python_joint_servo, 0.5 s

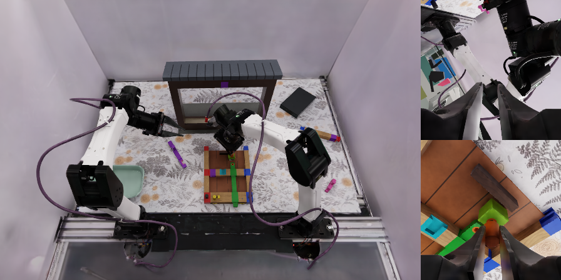R joints 42 112 86 -48 -2 -4, 297 -39 66, 18 21 -96, 71 -70 -2, 15. L joints -3 89 84 -77 50 -66, 266 144 265, 7 -78 -62, 84 -29 46, 18. Camera -179 23 949, 51 2 -86, 0 -100 -2
right.servo_j([0.725, 1.952, 1.502, -0.838, -0.035, -0.062])
right.gripper.move(0.015)
left.servo_j([-0.047, 1.545, 1.474, -1.335, 0.877, -1.148])
left.gripper.move(0.018)

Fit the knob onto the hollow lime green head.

right.servo_j([0.725, 1.942, 1.498, -0.845, -0.035, -0.061])
right.gripper.move(0.000)
left.gripper.move(0.019)
